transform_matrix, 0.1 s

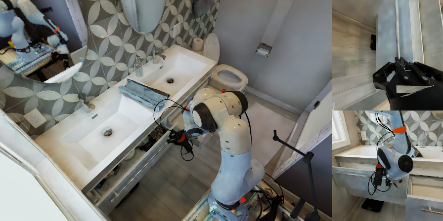R 491 -52 -109, 53 50 -68, 74 11 66, 13. Camera -9 426 1043, 48 -43 -76, -67 -74 0
matrix: -0.407 0.744 0.530 0.491 0.857 0.112 0.503 -0.052 0.315 0.659 -0.683 -0.109; gripper: 0.013

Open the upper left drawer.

matrix: -0.400 0.749 0.529 0.420 0.863 0.113 0.493 -0.064 0.309 0.653 -0.691 -0.109; gripper: 0.000
